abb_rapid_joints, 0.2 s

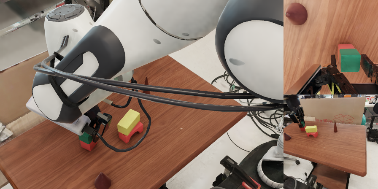R joints 20 32 -9 -111 7 142 75, 610 122 47, 0 0 -100, 93 37 0, 47. Camera 116 355 730, 54 -44 -72, -63 -77 0
MoveAbsJ [20.2,32.1,-9.2,-110.9,7.1,142.5,75.5], vmax, fine, tool0;
g_MoveTo 47.4;

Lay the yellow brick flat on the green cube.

MoveAbsJ [20.2,32.0,-9.1,-110.5,7.0,142.0,75.4], vmax, fine, tool0;
g_MoveTo 51.5;
